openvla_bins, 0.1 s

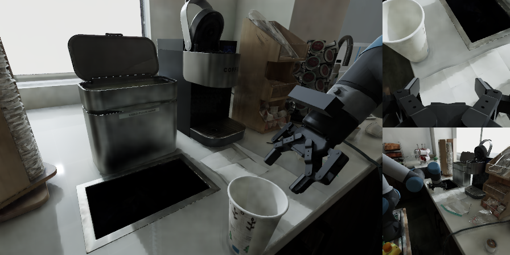R 182 95 395, -58 78 23, -17 -39 91, 85. Camera 325, 3 -91 -41

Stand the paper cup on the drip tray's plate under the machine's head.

122 134 119 124 116 143 255
